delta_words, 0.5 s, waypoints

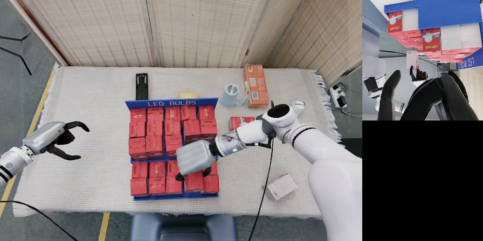R 39 644 86, 13 77 -62, -98 0 -21, 58, tips -35 89 124, -48 137 137, -41 83 78, -53 81 63, -67 76 50. L -318 604 179, 86 50 -11, 13 -2 99, 80, tips 33 78 133, 49 145 142, 41 79 82, 51 81 63, 66 81 50. Camera 872, 0 92 40, 100 0 0

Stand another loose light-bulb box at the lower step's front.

R right 2 down 18 near 3 tipaway 0 close 10t500499501i500500500r500500500l500500500 L right 0 tipaway 0 open 7t500500500i500500500
